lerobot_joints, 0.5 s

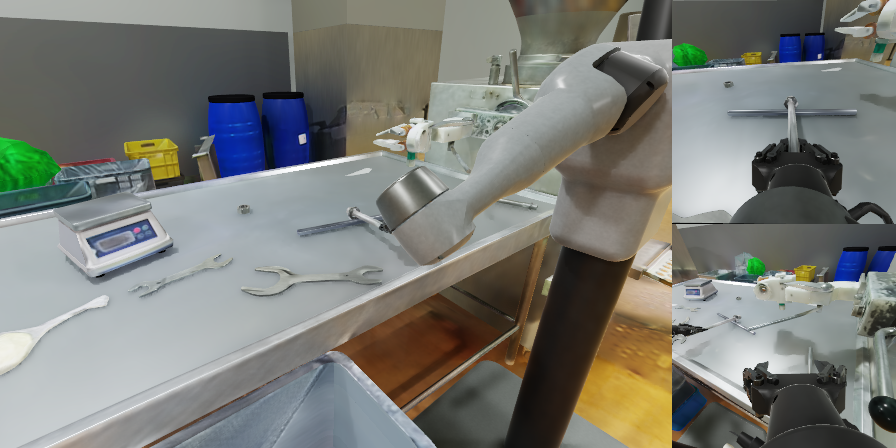R joints 41 -55 -66 124 55 -32 -52, 294 -437 270, 74 34 -58, 41 -91 -1, 89. L joints 36 -26 38 -119 -65 5 -42, 477 170 63, 85 -21 -48, -24 -97 0, 20. Camera -189 867 506, 72 -56 -41, -61 -79 -1
{"right_j1.pos": 41.4, "right_j2.pos": -54.5, "right_j3.pos": -66.0, "right_j4.pos": 124.4, "right_j5.pos": 55.2, "right_j6.pos": -31.8, "right_j7.pos": -52.2, "right_grip.pos": 100, "left_j1.pos": 36.0, "left_j2.pos": -26.1, "left_j3.pos": 38.3, "left_j4.pos": -119.0, "left_j5.pos": -64.5, "left_j6.pos": 4.7, "left_j7.pos": -41.6, "left_grip.pos": 23}

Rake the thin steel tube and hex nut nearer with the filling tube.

{"right_j1.pos": 41.4, "right_j2.pos": -54.5, "right_j3.pos": -66.0, "right_j4.pos": 124.4, "right_j5.pos": 55.2, "right_j6.pos": -31.8, "right_j7.pos": -52.2, "right_grip.pos": 100, "left_j1.pos": 34.4, "left_j2.pos": -25.0, "left_j3.pos": 36.8, "left_j4.pos": -121.6, "left_j5.pos": -66.5, "left_j6.pos": 7.1, "left_j7.pos": -42.5, "left_grip.pos": 0}
